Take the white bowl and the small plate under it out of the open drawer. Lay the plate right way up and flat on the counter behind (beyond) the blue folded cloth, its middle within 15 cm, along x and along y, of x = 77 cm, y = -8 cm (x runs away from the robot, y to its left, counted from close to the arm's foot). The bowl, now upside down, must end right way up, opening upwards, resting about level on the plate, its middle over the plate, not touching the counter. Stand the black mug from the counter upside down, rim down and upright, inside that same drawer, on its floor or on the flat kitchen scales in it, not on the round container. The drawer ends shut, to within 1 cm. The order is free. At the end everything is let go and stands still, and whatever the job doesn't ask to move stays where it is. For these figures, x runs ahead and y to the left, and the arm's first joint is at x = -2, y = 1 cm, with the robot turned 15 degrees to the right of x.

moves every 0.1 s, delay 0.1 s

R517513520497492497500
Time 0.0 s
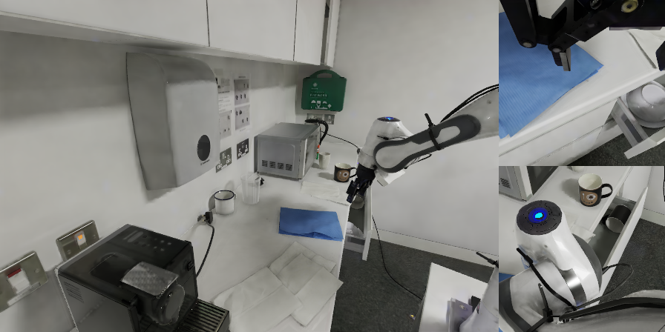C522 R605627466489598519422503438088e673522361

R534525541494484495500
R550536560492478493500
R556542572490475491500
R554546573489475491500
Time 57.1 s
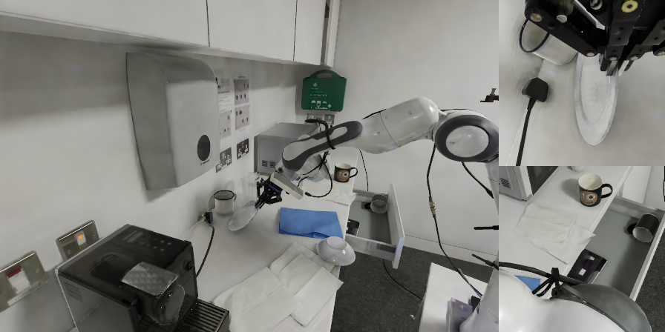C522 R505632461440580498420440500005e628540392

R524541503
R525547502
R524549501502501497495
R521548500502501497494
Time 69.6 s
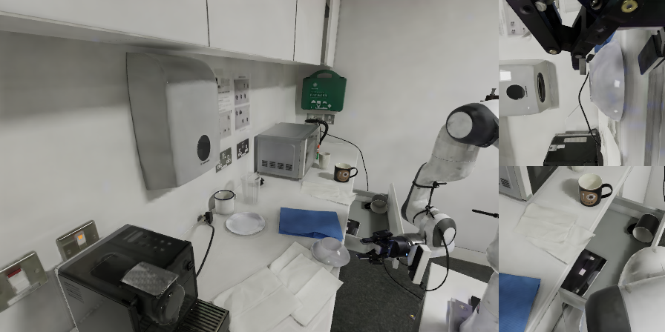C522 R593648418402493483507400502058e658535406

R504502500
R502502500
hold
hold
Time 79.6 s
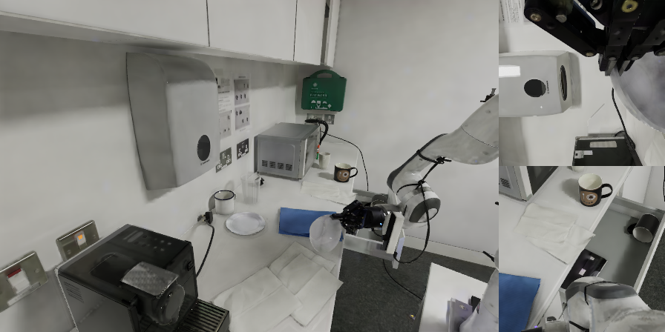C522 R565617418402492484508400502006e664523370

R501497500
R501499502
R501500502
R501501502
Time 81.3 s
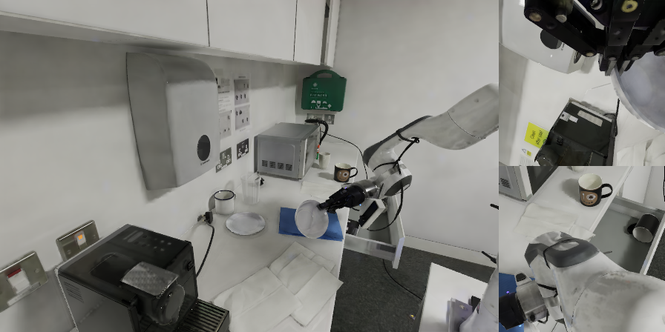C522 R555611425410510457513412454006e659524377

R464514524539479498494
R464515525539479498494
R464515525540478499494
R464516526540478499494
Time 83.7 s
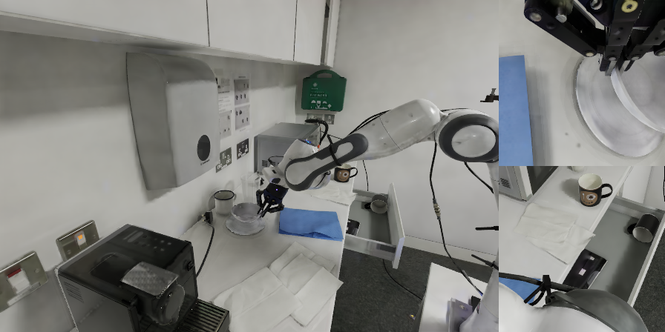C522 R508639457455589508584545470006e627539390

R493503508505495500494
R492501506504495500494
R492502505504495500494
R493503504503497500494
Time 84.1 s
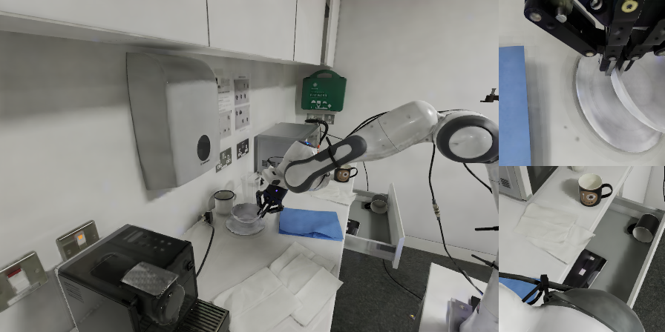C522 R508640458455589509584546473006e626540390

R495505503502498501494
R496504502
R498503501
hold
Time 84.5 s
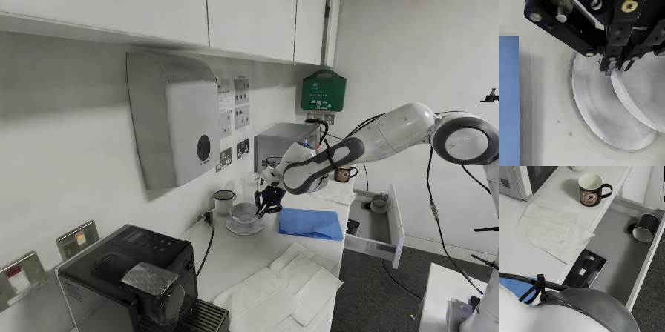C522 R507641459454588510585547476006e625541391

R499498499
R500497498
R500498498
R501499498
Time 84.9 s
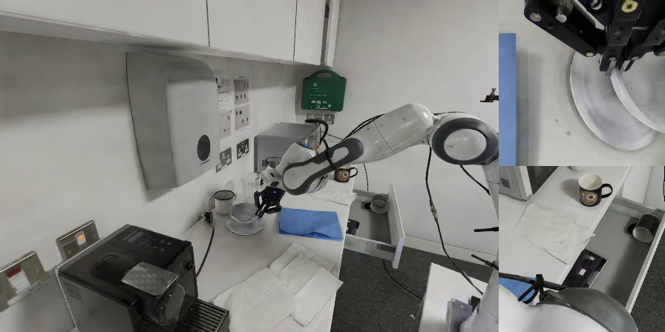C522 R506641459454588511585547476006e625542391

R502499499
R502499500
R502499500
R502499499
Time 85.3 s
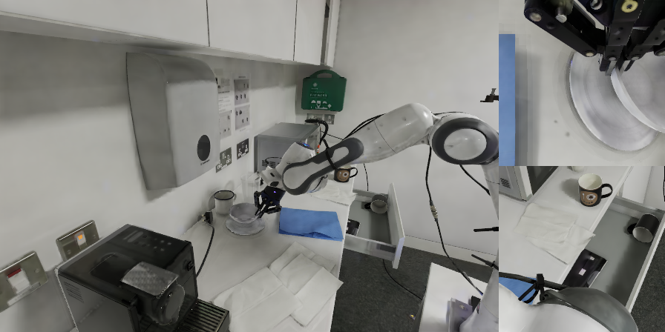C522 R506641459454588510585547476006e625542392

R502499498
R501500498
R501500498
R502500498
R502500499
R502500499
R503505499
R503510499
R503513499
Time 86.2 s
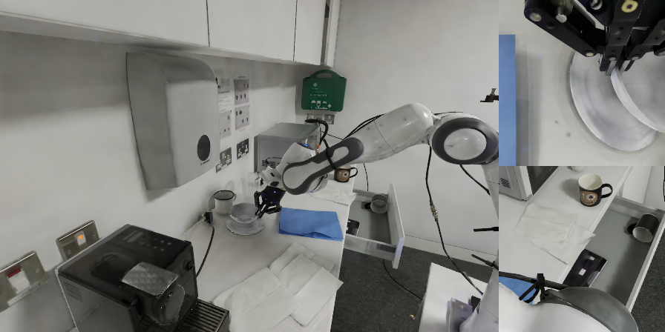C522 R506641459454588510585547475006e625542392

R501514500
R500511501
R498508502
R497505502501499500524
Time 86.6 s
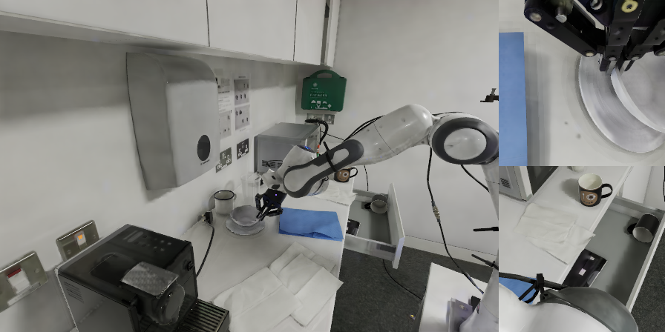C522 R508644458454588510585547475006e625542392

R497504503501499500524
R497504503501499500523
R497504502501499500515
R498505502500499500506
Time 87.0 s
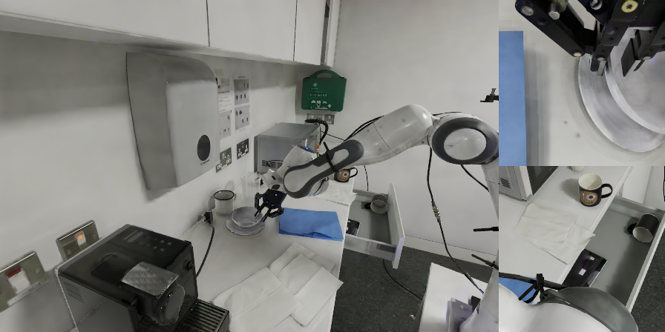C522 R507643458454588510585547475027e625542392

R498505501
R498505502
R498503502
R498501501
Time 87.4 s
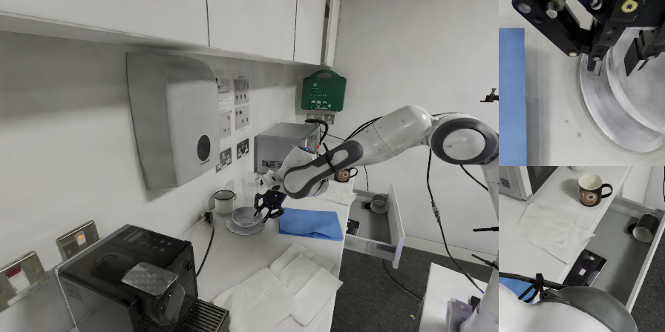C522 R507645458454588510585547476030e625542392

R498500501
R498499500
hold
hold
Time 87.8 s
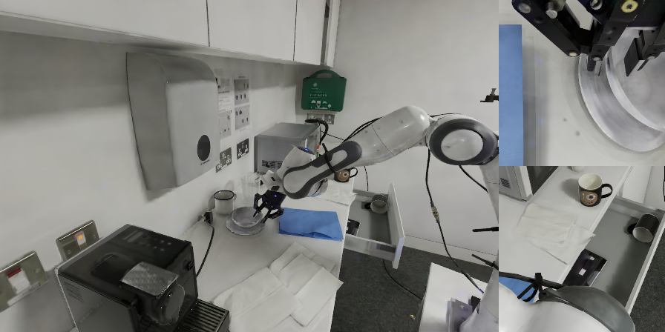C522 R507645459454588510585547476030e624542393

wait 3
R506490498
R512479497
R530469509497503497506
R547460520494506495506
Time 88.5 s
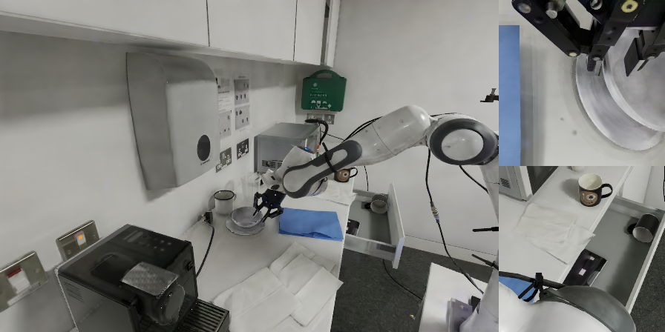C522 R507643459453588510584548476031e626542393

R567457534490510493508
R580456544488513491500
R585459549486516492506
R584462549485517493500
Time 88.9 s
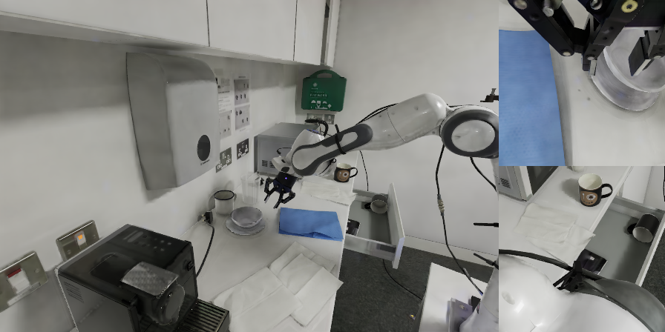C522 R523632472458591507584542466039e633537393

R581465548485518495506
R578468548484518496500
R577471548484518498506
R577473549484519500500
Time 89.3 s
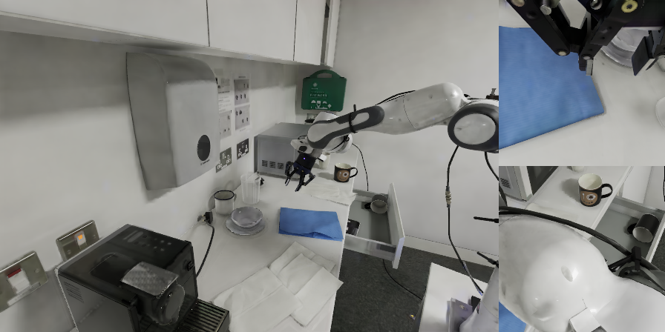C522 R547622489462593501579533448045e641534395

R577475551484519502507
R577478552483520504500
R576483553483520506507
R575487555483520508500
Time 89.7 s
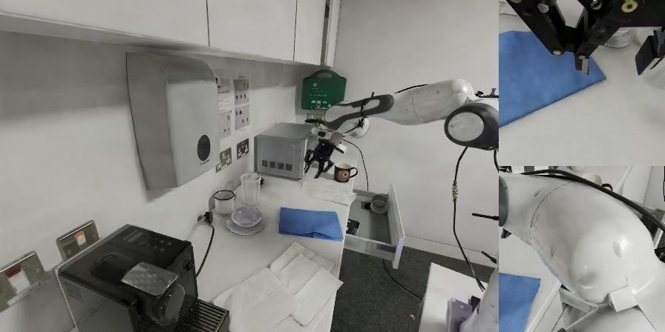C522 R571614505458591495567527430053e648535401

R575492555482520511507
R575495556482520513500
R575500557483521516508
R576503557483521518505
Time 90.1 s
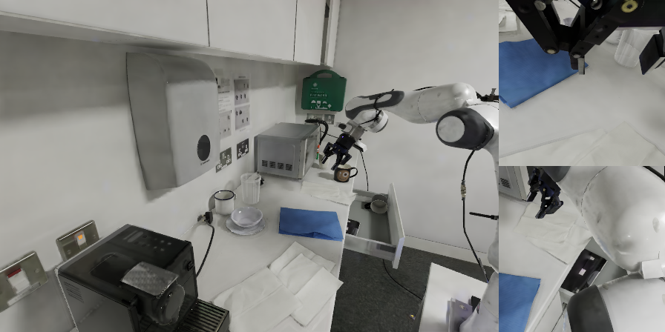C522 R594611522445583491547523415061e655540411

R575508556483521522508
R575512556484521525500
R574518556485521528509
R572523555485521531505
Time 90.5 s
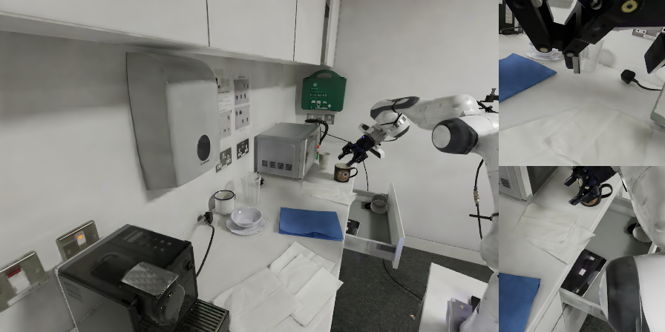C522 R619613539425566496521519404070e666550423

R569529555487521535509
R566534555488522537500
R563540555490523539510
R560544554492523541506
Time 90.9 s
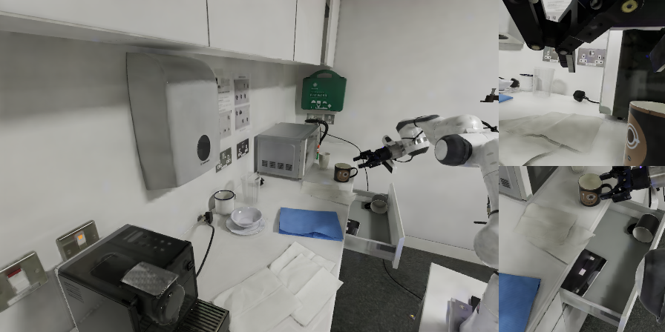C522 R642621556407535513490512401079e681566433

R538532537494515529505
R517519522496507517500
R498505509497500506500
R488493504498497501500
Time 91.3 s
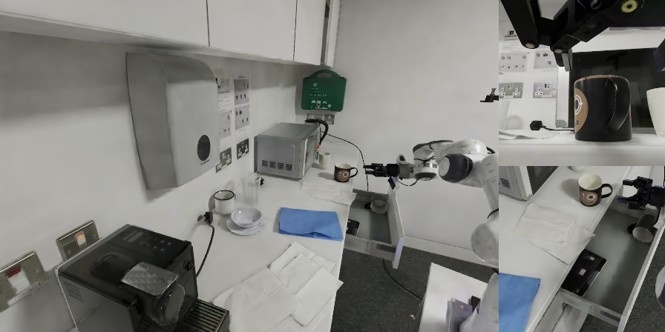C522 R658633567405506531469502405085e692584438

R486491500497496499500
R489496498496496498500
R492503496496497498500
R496508494497497498500
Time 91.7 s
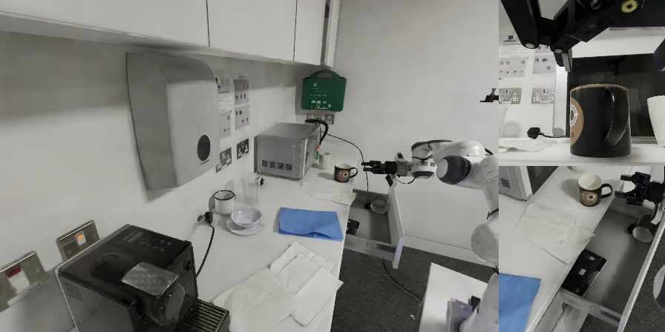C522 R655628569405505530470502405085e692586439

R500510494497498498500
R502508495
R502504497
R501501499
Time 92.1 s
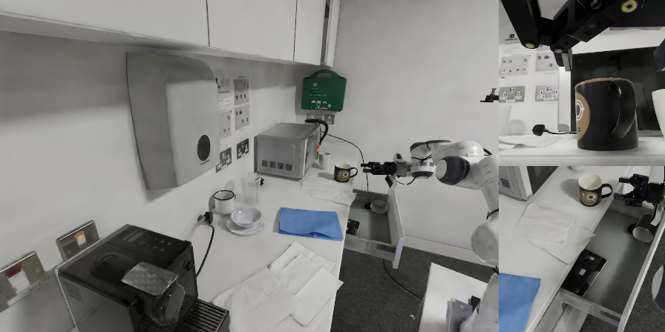C522 R654630568404507528472499404085e691586439

hold
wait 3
R492505503
R484512506501501500500
R478518508
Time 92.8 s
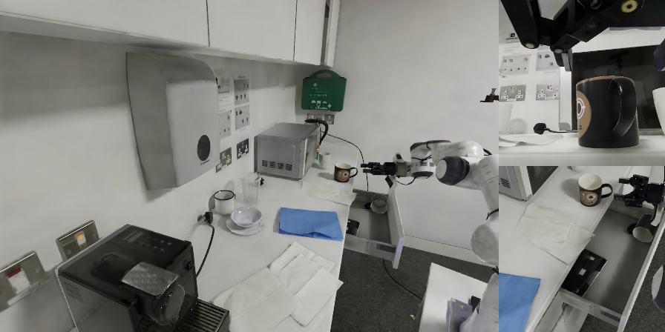C522 R654631567404507527473499404085e691587439

R474523511
R478521513501503500491
R484518514502504500491
R492510512503504501493
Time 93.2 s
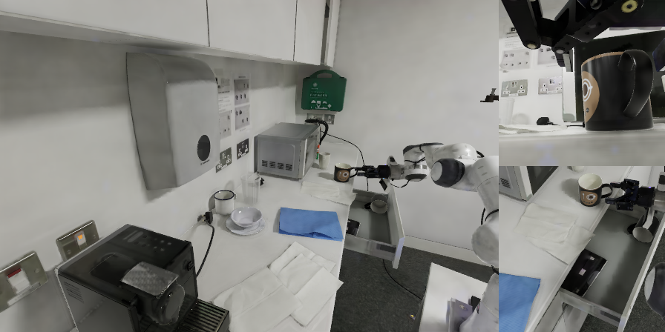C522 R646637568404509526474497403079e688589440

R499504511503504501500
R503500510504504502485
R505499509504504502485
R506499508503504502470
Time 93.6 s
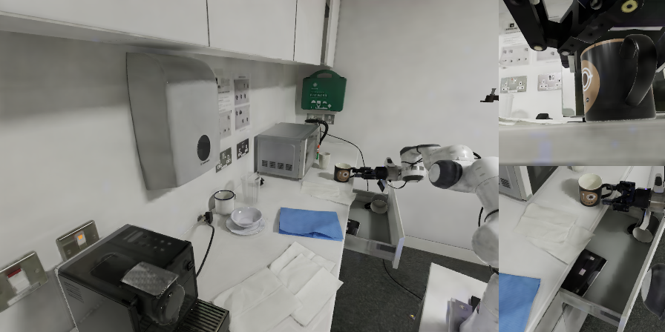C522 R644639568404509526474497403072e687590441

R507499508503504502478
R506499507503504502472
R504499506503504502481
R503499506503503502470
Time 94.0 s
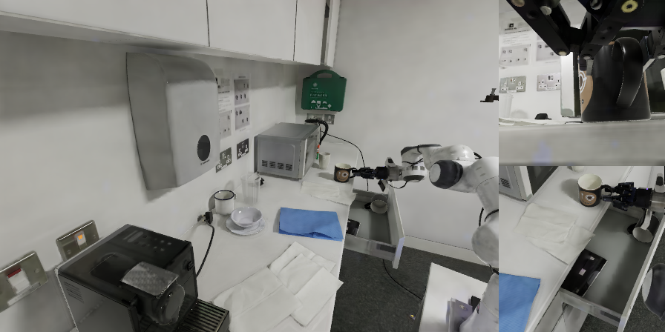C522 R645638569404509526474498404042e688590441

R502499506503503502475
R502499507503503502469
R502498508503503502479
R502489507503503502481
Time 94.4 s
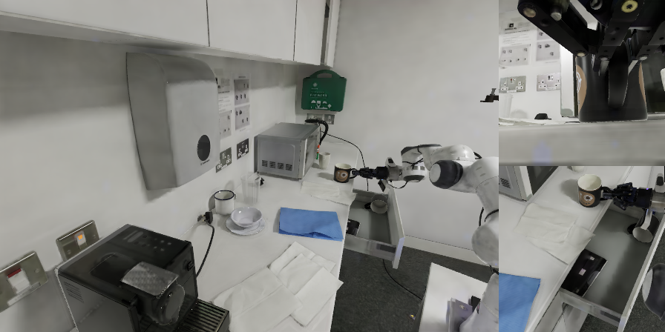C522 R646638569404509526473498404019e688590441

R503481507503503502481
R509460504502503502481
R515439500502502502490
R514442499
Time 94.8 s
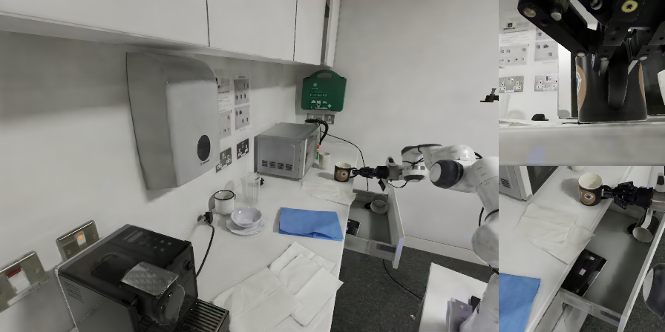C522 R647636570404509528472500404019e688589440

R510453497
R503471494
R498485492498499502490
R496491492498499503490
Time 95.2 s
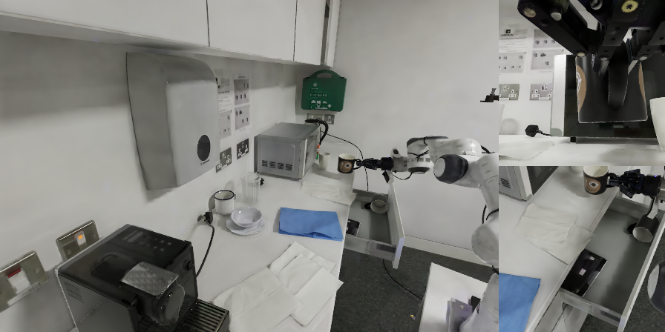C522 R651625571405509530470502405019e689584439

R496491492498499503490
R497489493
R499488495
R501491497
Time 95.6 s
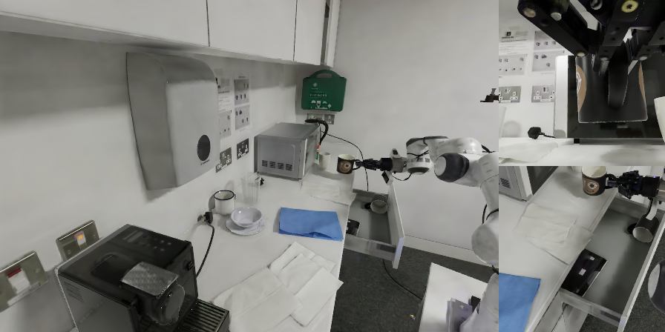C522 R649625570405508529471501404019e689583439

R502495498
hold
R501502501
R500502502
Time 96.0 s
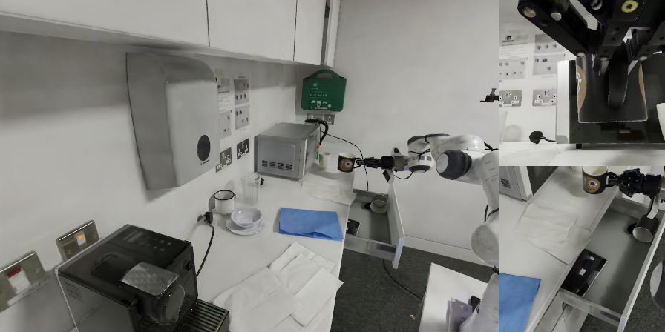C522 R650623569405507529471500404019e689581438

R499501502
R500501502
R500501502
R500501502
R500501502
R500501502
R500501502
R504492481499500493490
R505489475499500491490
R511478449498501482490
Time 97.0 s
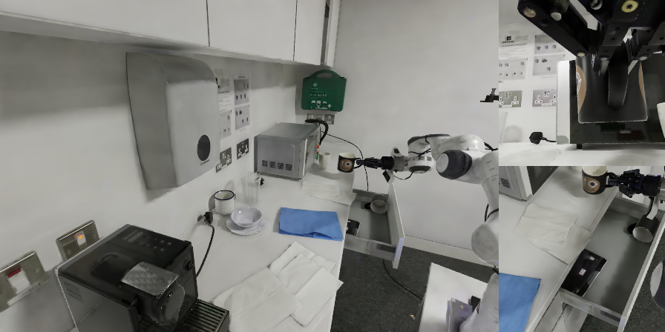C522 R650622568404507529471499404019e689578437

R517472428495501471490
R523469410493503461490
R526473404492504453490
R526481401491506450490
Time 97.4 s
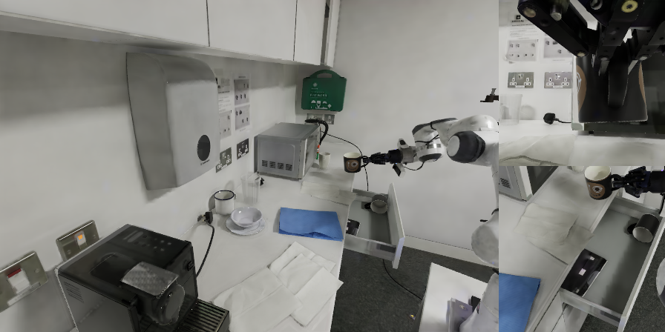C522 R654615556408530527473504404019e686558427

R524495407491506448490
R525504418493506447490
R526509436497504447490
R528511450500502446490
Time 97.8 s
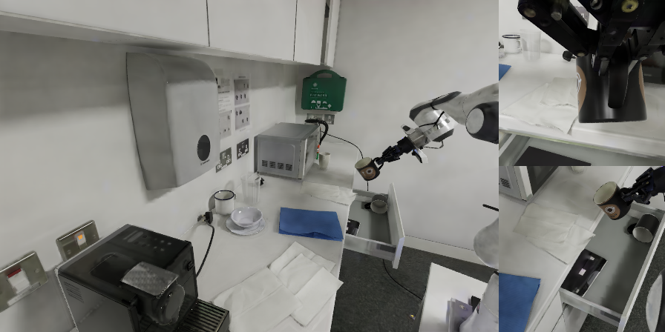C522 R660612533436573524475510404019e676535405

R528513465504499447490
R528514476507496447490
R526516488510491448490
R524517496512486449490
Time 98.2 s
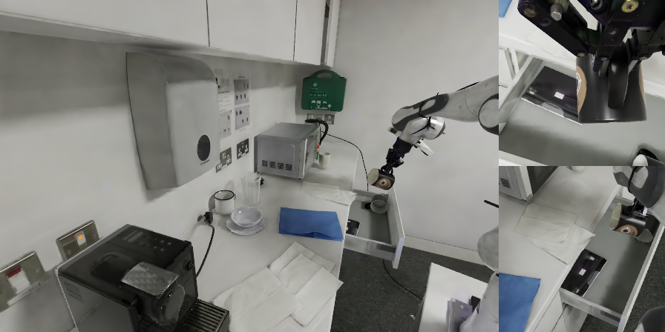C522 R667619523483596522487520403019e669528393

R518514503512485459490
R513510507511484468490
R510506510510484474490
R510504513509484476490
